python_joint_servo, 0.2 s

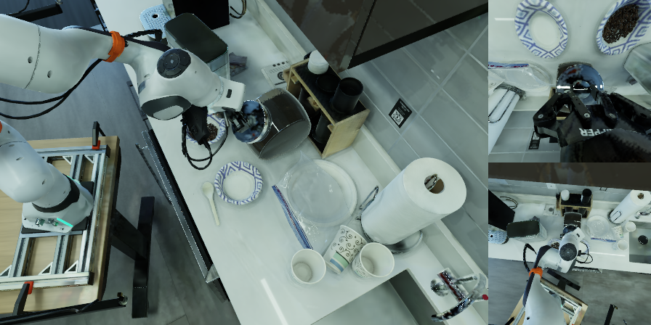R joints 43 -6 -30 -138 6 161 -16, 574 143 191, 41 18 -89, -39 92 1, 42. Camera 544 -410 988, 3 46 -89, 100 -6 0
arm.servo_j([0.758, -0.097, -0.524, -2.411, 0.109, 2.806, -0.287])
arm.gripper.move(0.042)

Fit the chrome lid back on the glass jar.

arm.servo_j([0.768, -0.062, -0.528, -2.396, 0.151, 2.818, -0.316])
arm.gripper.move(0.001)
